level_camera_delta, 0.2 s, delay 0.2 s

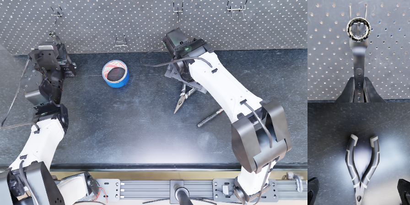R 73 798 298, 8 99 14, 89 -1 -46, 93. L -321 686 364, 1 18 98, 100 -1 -1, 11. Camera 872, -5 96 26, 100 6 0

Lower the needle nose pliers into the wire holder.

R500500500 L501498499501500500489
